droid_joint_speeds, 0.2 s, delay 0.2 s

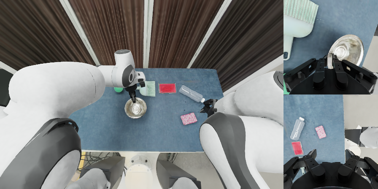R joints 0 -40 0 -154 0 113 45, 327 -249 298, -2 -1 -100, -100 1 2, 85. L joints -11 24 -4 -118 -13 123 20, 479 76 79, -36 -14 -92, -87 -30 38, 8. Camera 223 -1 800, 38 4 -92, 9 -100 -1

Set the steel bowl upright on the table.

[0.00, 0.00, 0.00, 0.00, 0.00, 0.00, 0.00, 0.00, -0.03, 0.11, -0.02, 0.00, -0.02, 0.12, -0.02, 1.00]
